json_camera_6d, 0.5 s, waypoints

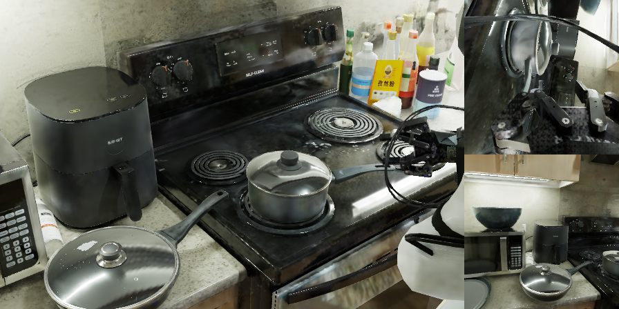R 336 -11 1271, -93 5 37, -24 -85 -48, 57. Camera 791, 0 -87 -50
{"arm": {"position": [0.336, -0.011, 1.271], "rotation": [-0.288, 0.530, -0.797, -0.235, -0.846, -0.478], "gripper": 0.057}}

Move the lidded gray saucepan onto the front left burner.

{"arm": {"position": [0.336, -0.013, 1.265], "rotation": [-0.286, 0.529, -0.799, -0.231, -0.847, -0.479], "gripper": 0.057}}
